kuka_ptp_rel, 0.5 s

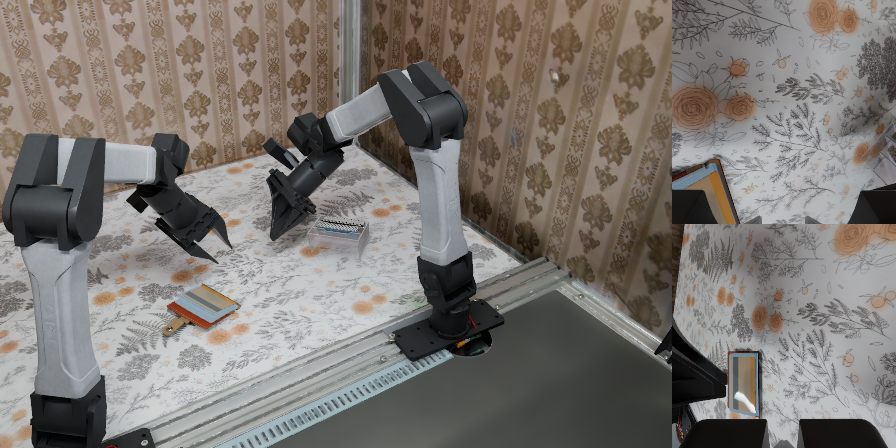R joints 11 103 66 -32 -46 6, 305 -117 80, 10 75 -65, 28 -65 -71, 0. L joints -36 107 79 -35 14 -55, 297 -4 84, 21 -45 -87, 21 -84 49, 34. Camera -630 252 762, 74 -39 -55, -47 -88 0

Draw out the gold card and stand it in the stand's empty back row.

L: PTP_REL {A1 0.54, A2 -8.31, A3 -9.44, A4 3.59, A5 0.44, A6 19.57}
L: GRIP(34.0)
